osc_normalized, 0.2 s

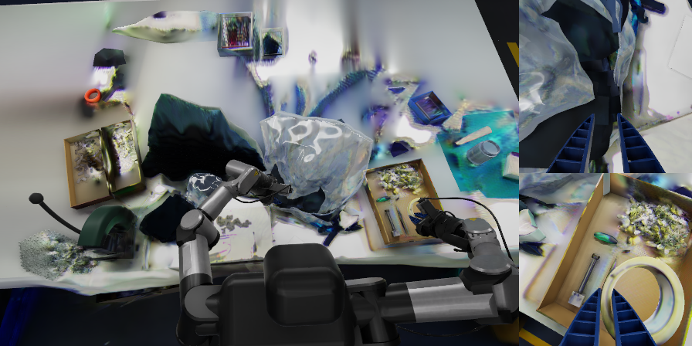R 289 -565 149, 46 18 -87, 53 -84 11, 12. L 413 -38 85, -15 -52 -84, -96 27 1, 29. Camera 57 50 1328, 36 -1 -93, -5 -100 -1

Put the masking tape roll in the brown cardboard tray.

[-0.005, -0.202, -0.152, -0.025, -0.018, -0.091, 1.00, -0.003, -0.001, -0.017, 0.000, 0.000, 0.000, 0.45]
